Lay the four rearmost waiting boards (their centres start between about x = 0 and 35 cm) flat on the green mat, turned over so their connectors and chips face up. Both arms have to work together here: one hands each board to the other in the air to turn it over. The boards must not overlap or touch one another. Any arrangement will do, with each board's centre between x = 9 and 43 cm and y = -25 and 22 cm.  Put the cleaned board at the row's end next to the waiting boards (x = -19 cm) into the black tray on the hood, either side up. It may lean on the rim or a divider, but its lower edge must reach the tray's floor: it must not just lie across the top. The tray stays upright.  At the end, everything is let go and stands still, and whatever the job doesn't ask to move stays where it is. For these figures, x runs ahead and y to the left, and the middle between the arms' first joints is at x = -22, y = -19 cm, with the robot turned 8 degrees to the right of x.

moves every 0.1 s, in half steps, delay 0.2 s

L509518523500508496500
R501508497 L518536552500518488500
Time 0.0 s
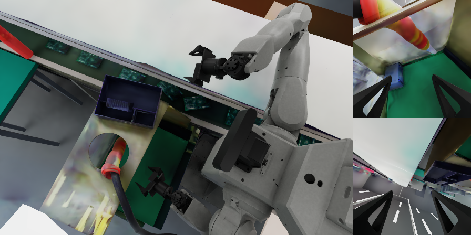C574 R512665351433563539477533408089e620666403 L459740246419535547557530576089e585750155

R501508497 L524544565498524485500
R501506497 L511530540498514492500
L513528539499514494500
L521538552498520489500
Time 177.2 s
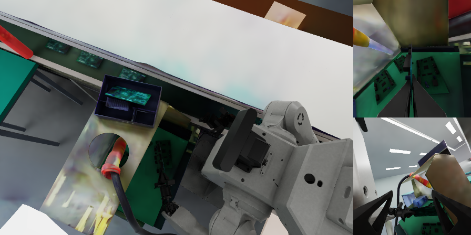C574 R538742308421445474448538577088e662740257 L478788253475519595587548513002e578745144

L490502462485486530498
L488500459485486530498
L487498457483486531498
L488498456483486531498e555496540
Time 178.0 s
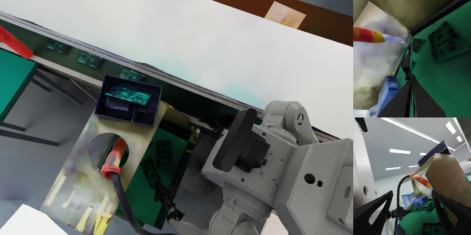C574 R538742308421445474448538577088e662740257 L471790235447525581554584510002e597743154

L486516452480482525498e539502556
L490522455479480524498e537506560
L493530460480480521498
L495526471481486518498
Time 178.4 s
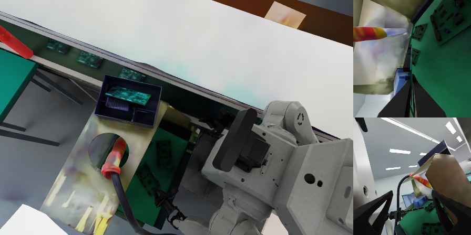C574 R538742308421445474448538577088e662740257 L468791225434524571536593502002e603742161

L496520477485490513498
L500516484488492511498
L500516488489494509498
L501514490490496506498
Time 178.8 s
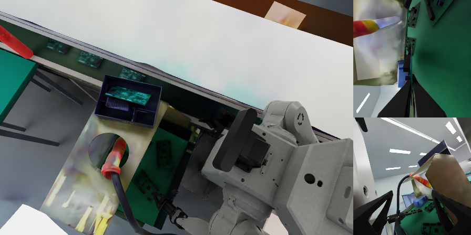C574 R538742308421445474448538577088e662740257 L467797219425525561525596492002e607742167

L502510492494496506498
L503510494494496506498
L501510495492496507498
L501510495492496507498
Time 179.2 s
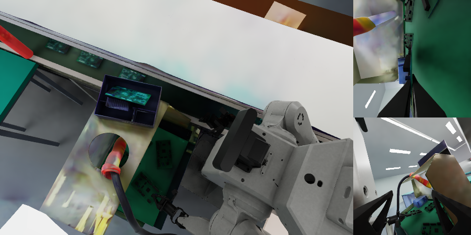C574 R538742308421445474448538577088e662740257 L466800216421525556522597487002e608742168

L502506496496498505498
hold
hold
hold
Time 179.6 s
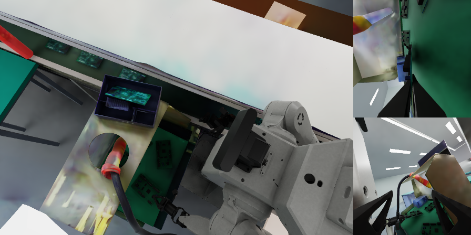C574 R538742308421445474448538577088e662740257 L467802215419526553520597484002e608742169

hold
L501500502500500500540
L501498502500500500540
L500500500500500500540
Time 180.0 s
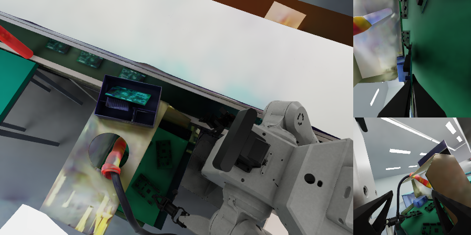C574 R538742308421445474448538577088e662740257 L467802215419526554520597483007e608742169

L500500500500500500540
L498500501500500500540
L500500500500500500530
L500500500500500500514
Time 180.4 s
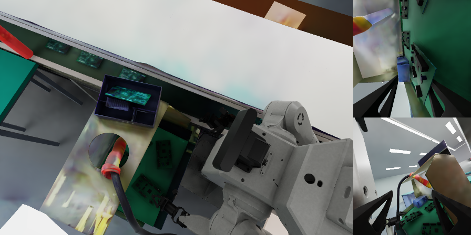C574 R538742308421445474448538577088e662740257 L467802215419525554520597484068e608742169

L500500500500500500505
hold
hold
hold
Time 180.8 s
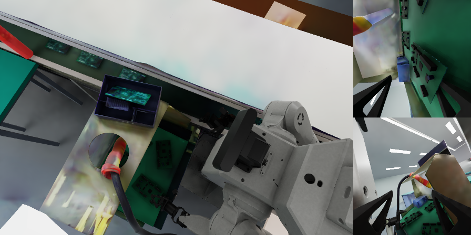C574 R538742308421445474448538577088e662740257 L467802215419525554520597484089e609742169

L518502487
L536504474
L550504466
L553504464
L540478470
L533458476
